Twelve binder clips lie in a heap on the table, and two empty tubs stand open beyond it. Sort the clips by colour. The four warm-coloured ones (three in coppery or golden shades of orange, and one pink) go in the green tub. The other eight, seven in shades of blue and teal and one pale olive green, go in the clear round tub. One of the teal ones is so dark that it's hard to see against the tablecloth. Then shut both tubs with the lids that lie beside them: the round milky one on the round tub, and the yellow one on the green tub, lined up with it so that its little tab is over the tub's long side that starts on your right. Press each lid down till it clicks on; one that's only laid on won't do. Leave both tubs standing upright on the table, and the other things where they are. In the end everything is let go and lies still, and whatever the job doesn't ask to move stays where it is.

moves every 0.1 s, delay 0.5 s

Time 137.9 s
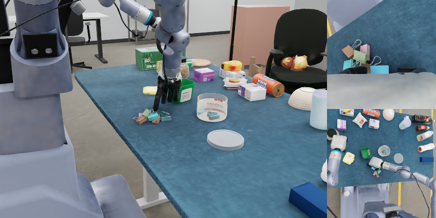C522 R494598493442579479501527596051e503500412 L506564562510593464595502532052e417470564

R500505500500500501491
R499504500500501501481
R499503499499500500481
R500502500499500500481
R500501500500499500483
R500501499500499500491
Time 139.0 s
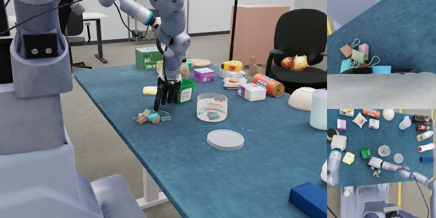C522 R494599493442578478500527596030e503501411 L506564562510593464595502532052e417470564

R531482497508507499490
R521486500505505500490
R524488500505505500490
R530488498507506500490
R536487497508508500490
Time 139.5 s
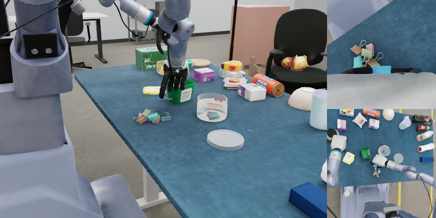C522 R501586492441580490509519598030e505493405 L506564562510593464595502532052e417470564

R524491499505506501490
R524492500505506501490
R529493498506506500490
R532493497507507500490
R525493499506505500490
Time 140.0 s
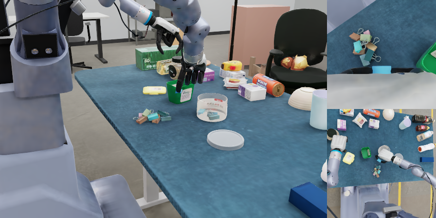C522 R515580490442581504519509598030e504500394 L506564562510593464595502532052e417470564

R515502500504504501490
R509510500503503501490
R505512499502502501490
R505508500502502501490
R505506500
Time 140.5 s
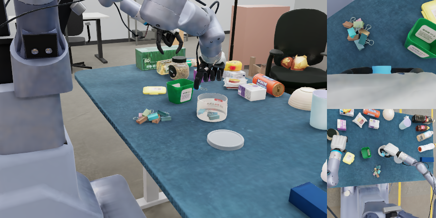C522 R528577489444581517528500596030e500508390 L506564562510593464595502532052e417470564

R504506500502502500490
R504505500
R504506500
R504505500
R502502501
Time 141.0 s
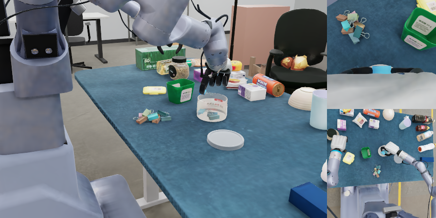C522 R532581489444580521531497595030e497515392 L506564562510593464595502532052e417470564

hold
hold
hold
hold
hold
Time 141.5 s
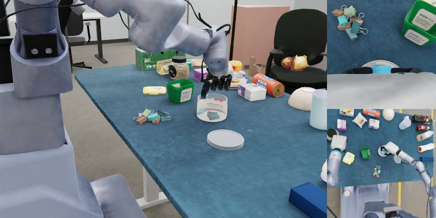C522 R534585489444580523532496595030e495518393 L506564562510593464595502532052e417470564

hold
hold
R500500500501501500531 L499504485502505499500
R500499500501501500531 L498508471504510499500
R500499500501500500517 L497511464503512499500
R500497500500500500505 L497510466503512499500
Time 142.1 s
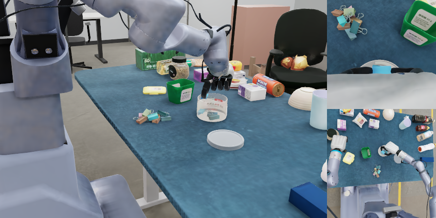C522 R534585489444580523532495594030e495518394 L506564562510593464595502532052e418471564

R500497500 L496510465504512499500
R501497500 L496510466504511499500
R502483497500500497500 L497510465503511500500
R504470495499500496500 L498510465504512500500
R507466492499500494500 L498509465504512499500
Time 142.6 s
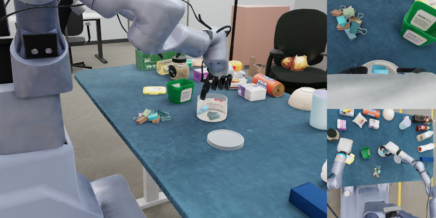C522 R534584489444579524533494594050e495518393 L505567552507595468598499519052e418474564

R513475484498500492500 L497509465503512499500
R518482477498500490500 L497510464504512499500
R520486474498501491500 L497510465504512499500
R521489474498502492500 L497509464503512499500
R523493472498502491500 L497509465504512499500
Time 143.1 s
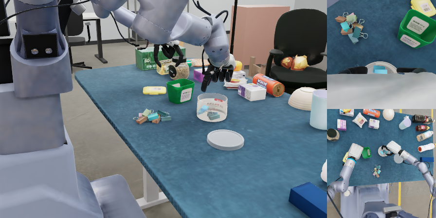C522 R535576488446580525534494594050e497512388 L504571535502597475600497498052e422480564

R523495471499501491500 L497509465504512499500
R521494472499501492500 L497510465504512500500
R522494472499502493500 L497510465504512500500e521507487
R523495472499502492500 L497509466504512499500
R523495471499502492500 L497510467505512499500
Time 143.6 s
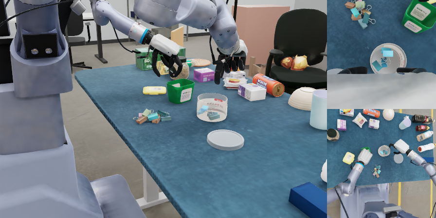C522 R544568477459589522534492594050e498505379 L503576519500599483597496476052e428485561

R521495472499502492500 L497510466504512499500
R522495472499502492500 L498510466504512499500
R522495472499501493500 L498515469504512499500
R522495472499502493500 L497519471504511499500
R520495475499502493500 L497520476504510500500
